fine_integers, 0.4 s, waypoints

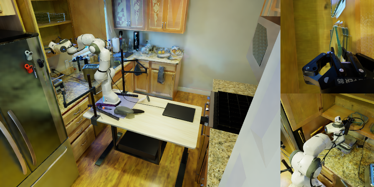R 693 38 565, 94 -32 -13, -12 6 -99, 22. Camera -1023 1468 1090, 32 -80 -50, -93 -38 0
69250,3842,56517,-10963,15637,-13568,2169

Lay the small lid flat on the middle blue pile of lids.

70137,3684,57131,-11606,15869,-13169,6033
